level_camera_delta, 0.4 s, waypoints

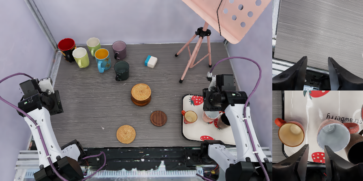R 319 809 373, -1 89 45, 100 0 2, 29. L -383 775 349, -13 87 48, 96 -1 28, 38. Camera 951, -2 86 50, 100 2 0

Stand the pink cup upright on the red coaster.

R501514511505500500499 L500500500500500500499
